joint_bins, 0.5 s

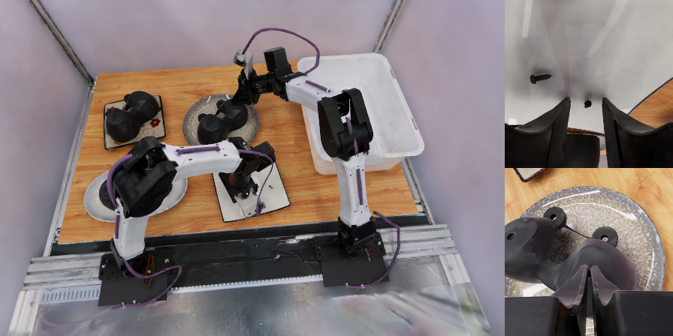R joints 20 127 98 -5 -48 -16, 491 -6 121, 27 88 -39, 92 -36 -17, 6. L joints -60 116 80 -57 -10 94, 237 25 23, 12 13 -98, -44 90 7, 29. Camera -166 -18 847, 47 -3 -88, -8 -100 -1

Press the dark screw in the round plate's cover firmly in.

128 128 128 128 129 128 0 128 128 128 128 128 128 87
